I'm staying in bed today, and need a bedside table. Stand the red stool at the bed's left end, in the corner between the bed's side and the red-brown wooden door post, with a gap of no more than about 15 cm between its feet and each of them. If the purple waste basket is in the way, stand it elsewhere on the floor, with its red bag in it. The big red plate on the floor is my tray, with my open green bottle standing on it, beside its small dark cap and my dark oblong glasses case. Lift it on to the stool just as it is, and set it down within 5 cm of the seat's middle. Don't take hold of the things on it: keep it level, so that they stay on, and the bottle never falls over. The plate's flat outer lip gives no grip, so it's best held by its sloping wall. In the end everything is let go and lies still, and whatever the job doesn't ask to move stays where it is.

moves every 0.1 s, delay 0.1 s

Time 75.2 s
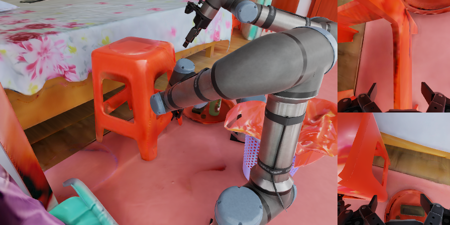C534 R521586528454587519539500592087 L494654470473592528582537457087

L498504501
L498504501
L498504501
L498504501
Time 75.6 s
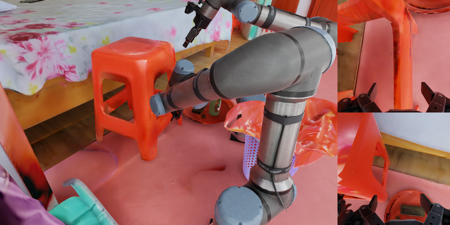C534 R521586528454587519539500592087 L494655471473592528582537457087

L499504501
L499504501
L499504502
L498504502
